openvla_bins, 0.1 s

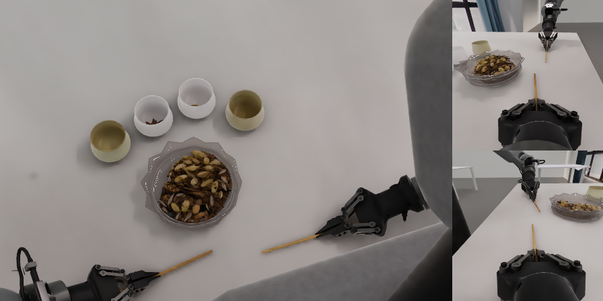R 174 156 1141, -85 44 30, -30 -86 41, 6. L -128 227 1106, 80 -14 58, 42 82 -39, 6. Camera 1101, 0 -44 -90

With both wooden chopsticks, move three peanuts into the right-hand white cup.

126 126 126 128 126 129 0 129 124 126 130 129 128 0
